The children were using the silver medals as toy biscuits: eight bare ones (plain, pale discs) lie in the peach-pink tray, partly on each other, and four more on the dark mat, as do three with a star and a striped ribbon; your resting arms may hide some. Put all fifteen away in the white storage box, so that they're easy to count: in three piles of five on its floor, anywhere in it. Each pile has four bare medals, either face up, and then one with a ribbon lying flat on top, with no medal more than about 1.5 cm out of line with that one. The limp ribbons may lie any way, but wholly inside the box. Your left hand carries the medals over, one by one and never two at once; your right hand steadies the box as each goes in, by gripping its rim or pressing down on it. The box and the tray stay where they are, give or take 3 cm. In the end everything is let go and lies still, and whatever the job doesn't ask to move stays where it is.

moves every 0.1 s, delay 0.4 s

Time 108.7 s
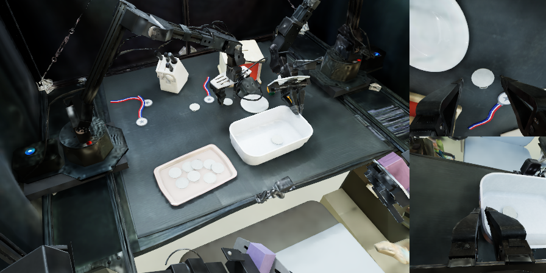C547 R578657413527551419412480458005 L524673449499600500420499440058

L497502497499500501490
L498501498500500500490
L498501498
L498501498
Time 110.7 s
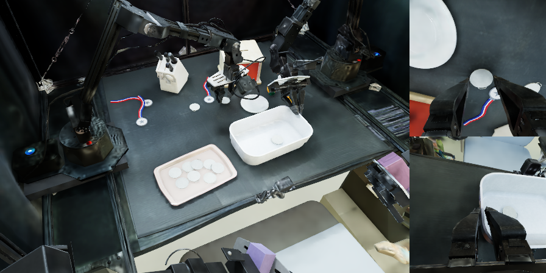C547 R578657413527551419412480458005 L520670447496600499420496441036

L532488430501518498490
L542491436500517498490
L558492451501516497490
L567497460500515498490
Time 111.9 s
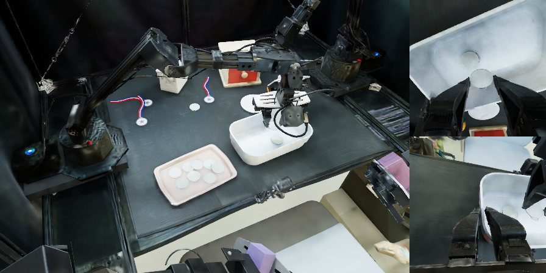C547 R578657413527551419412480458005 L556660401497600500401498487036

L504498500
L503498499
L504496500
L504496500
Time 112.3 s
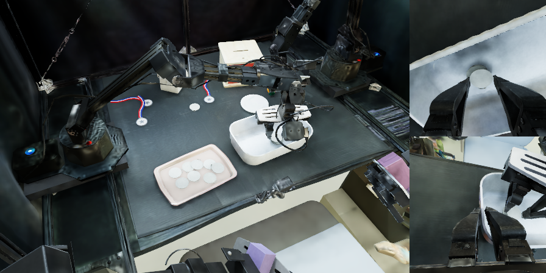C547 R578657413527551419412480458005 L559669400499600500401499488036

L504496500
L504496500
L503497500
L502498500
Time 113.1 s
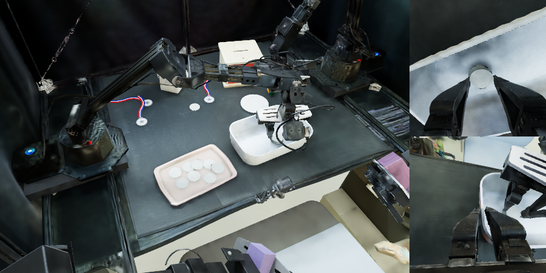C547 R578657413527551419412480458005 L560669400500600500401500489036

hold
L499504499
L500507500
L499508499500500501514
L498506499500500501511
L498504500500500501508
L499502500
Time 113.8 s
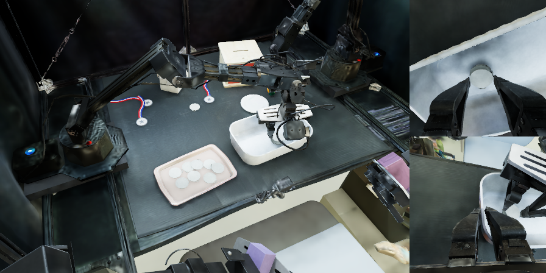C547 R578657413527551419412480458005 L561669400501600500401501489036

L498503500
L498502500
L499489499
L498479500
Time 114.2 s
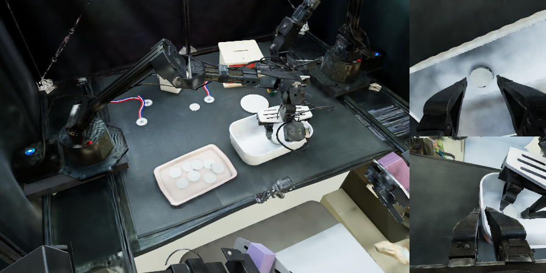C547 R578657413527551419412480458005 L561670400500600500401500489046

L490457502500498500500
L484436507501496499500
L463439515501494498512
L442456523500492499512
L429477531500490499507
L424488535500489499500
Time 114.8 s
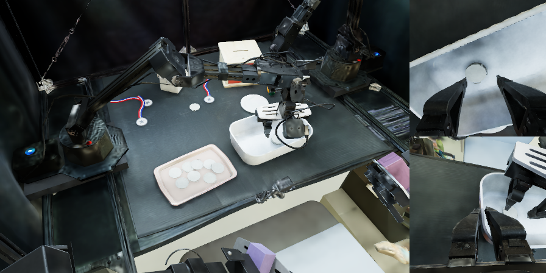C547 R578657413527551419412480458005 L558664400497600500401497489046

L425494535501490498500
L426496535501490499500
L429498541500491499500
L432499547500491500500
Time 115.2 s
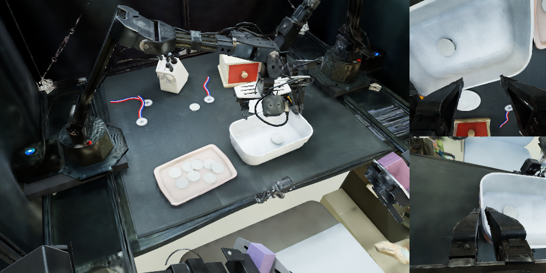C547 R578657413527551419412480458005 L538651406497600500402497481058

L439502556500491500500
L446505562500492500500
L458525553500494500500
L467544543500495501500
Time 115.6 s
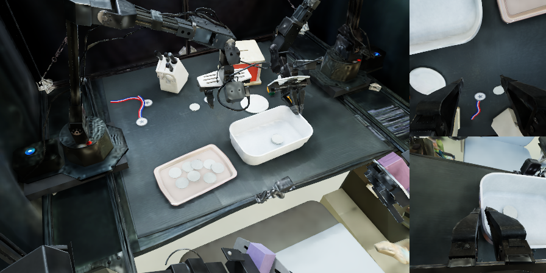C547 R578657413527551419412480458005 L513650419499600500405499470058

L481548522
L489546508
L495530501
L495517499
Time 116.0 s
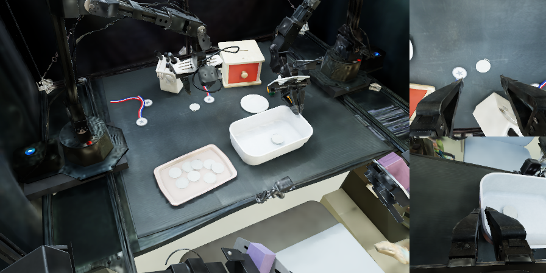C547 R578657413527551419412480458005 L497652436500600500407500463058

L495509499
L495508499
L495508499
L495506499
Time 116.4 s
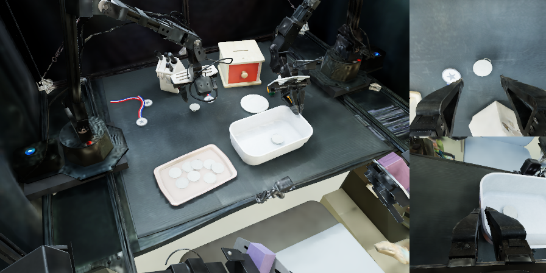C547 R578657413527551419412479458005 L494665442500600500408500461058

L496505499
L497503500
L498501500
hold
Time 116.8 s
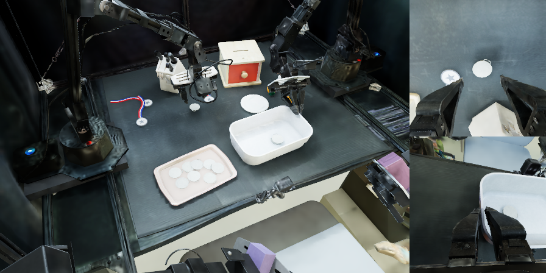C547 R578657413527551419412479458005 L494666442500600500408500461058

hold
hold
L500506500
L500511500
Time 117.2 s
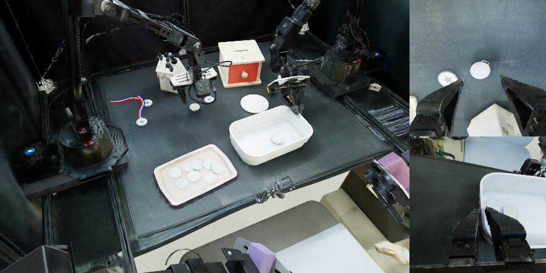C547 R578657413527551419412479458005 L493667442499600500408499461058

L499513499
L499509499
L500507500
L500507500
L500506500
L500505499
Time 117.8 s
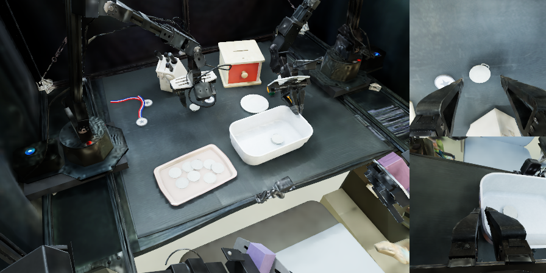C547 R578657413527551419412479458005 L493670441498600500408498461058

L500505500
L500504500
L500504500
L499503500500500500467
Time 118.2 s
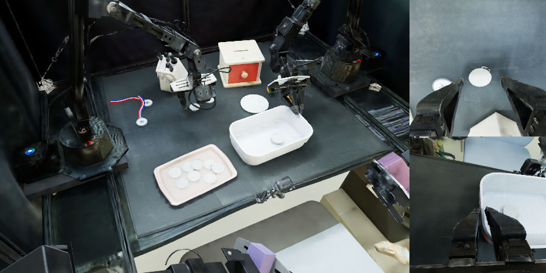C547 R578657413527551419412479458005 L493673441499600500408498461058

L499501500500500500467
L498501499500500501479
L497502498499500501490
L499501499500500500490
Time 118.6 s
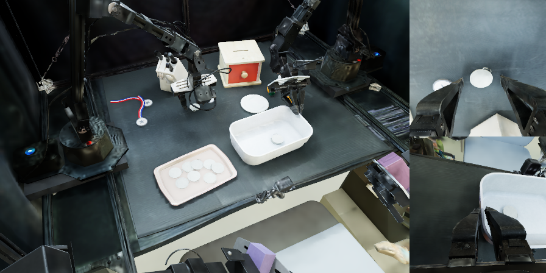C547 R578657413527551419412479458005 L493673442499600500408499461058

L498501499500500500490
L498501499
L499501499
L498501499
hold
L499502499
L499502499
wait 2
L498501499
L499491499
L499481499
L503459497500502500490
L511439496501503499490
L531438486501505498490
L547445475501507498490
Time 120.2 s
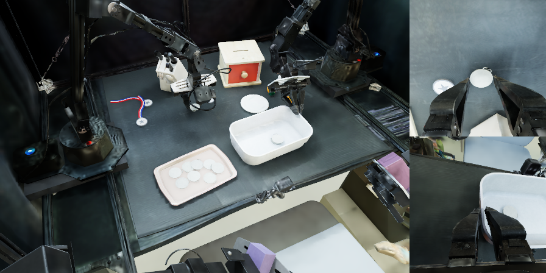C547 R578657413527551419412479458005 L493673442499600500408499461036

L560464464501508498490
L566478459501508498490
L568491456501509498490
L567495456500508498490
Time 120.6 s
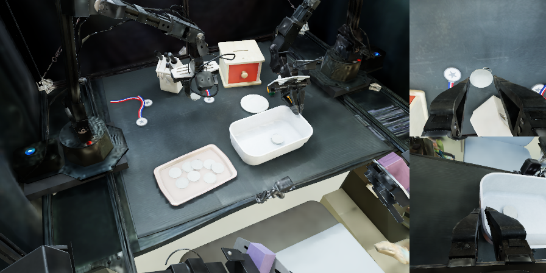C547 R578657413527551419412479458005 L496657439497600499407496464036

L568495457500508498490
L568494457500508498490
L567494456500508499490
L568493455500507498490
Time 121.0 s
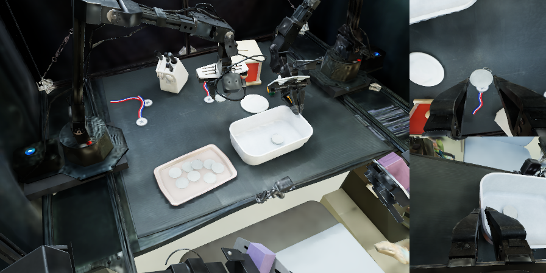C547 R578657413527551419412479458005 L515651428497600500404497473036

L565500456500506496490
L563505457501506494490
L542522471501504496490
L523535483
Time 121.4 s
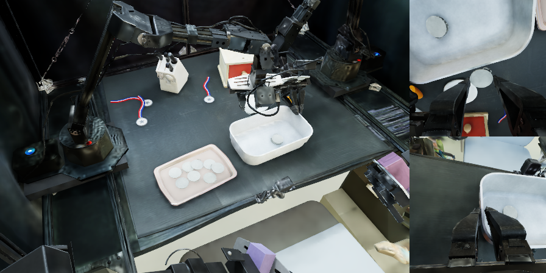C547 R578657413527551419412479458005 L538652414497600500402497482036

L511532494500500498490
L506523499
L503509498
L503499499
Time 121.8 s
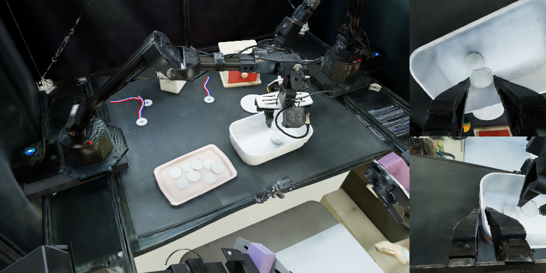C547 R578657413527551419412479458005 L558660401498600501401499490036

L503495499
L503493499
L503492499
L503493499
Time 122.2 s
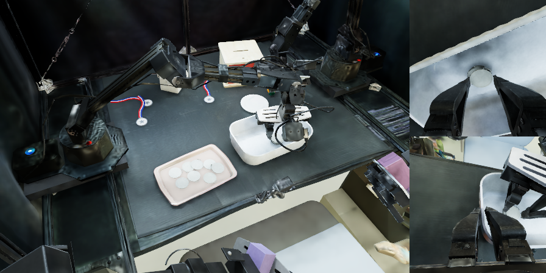C547 R578657413527551419412479458005 L559670400499600501400499490036

L503493498
L503493500
L503493498
L502494500
L502495500
L502494499
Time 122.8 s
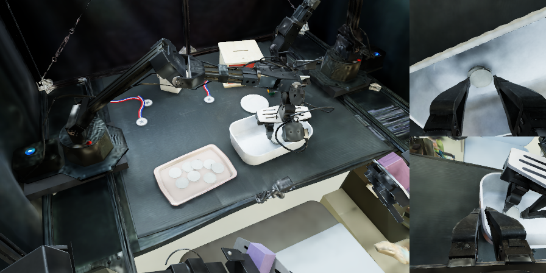C547 R578657413527551419412479458005 L559670400499600501401499490036

L502495500
L502494500
L501496500
L501497500
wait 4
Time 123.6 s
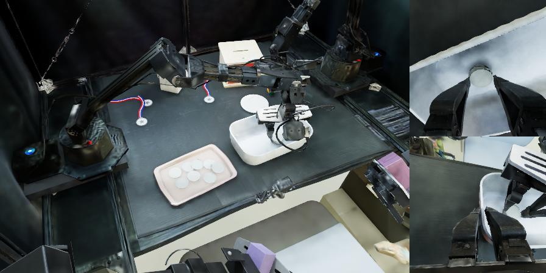C547 R578657413527551419412479458005 L560669400500600501401500489036

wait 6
L500503500
L500507499
L499506500500500501514
L498506501500500502512
L498506501500500502508
L498507500
L498507500
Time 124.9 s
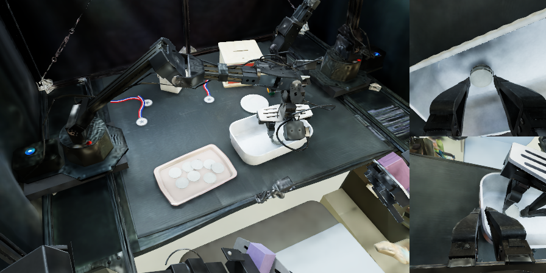C547 R578657413527551419412479458005 L561669400501600501401501489037

L497509499
L497497500
L497487499500499501500
L487466495500491501500
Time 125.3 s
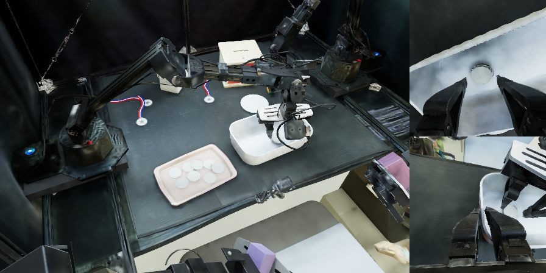C547 R578657413527551419412479458005 L561668400501600501401501489046

L477447491500483501500
L456452482500476500500
L440468474500472500500
L430486468500470499500
L427494468500469499500
